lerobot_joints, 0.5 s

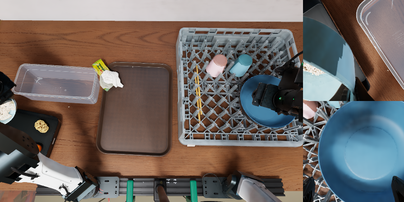R joints -15 72 68 -62 0 0, 275 -335 217, 40 -12 -91, -30 -95 0, 80. L joints 41 109 101 -76 -2 -9, 290 513 177, 6 12 -99, 76 -65 -3, 4. Camera 63 34 792, 33 0 -94, 0 -100 0
{"right_j1.pos": -15.4, "right_j2.pos": 72.1, "right_j3.pos": 68.4, "right_j4.pos": -61.5, "right_j5.pos": -0.4, "right_j6.pos": 0.1, "right_grip.pos": 82, "left_j1.pos": 40.6, "left_j2.pos": 109.3, "left_j3.pos": 101.3, "left_j4.pos": -75.6, "left_j5.pos": -1.9, "left_j6.pos": -9.1, "left_grip.pos": 4}

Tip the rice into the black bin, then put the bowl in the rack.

{"right_j1.pos": -15.4, "right_j2.pos": 72.1, "right_j3.pos": 68.4, "right_j4.pos": -61.5, "right_j5.pos": -0.4, "right_j6.pos": 0.1, "right_grip.pos": 82, "left_j1.pos": 49.8, "left_j2.pos": 119.1, "left_j3.pos": 107.3, "left_j4.pos": -57.6, "left_j5.pos": 5.9, "left_j6.pos": -18.1, "left_grip.pos": 0}
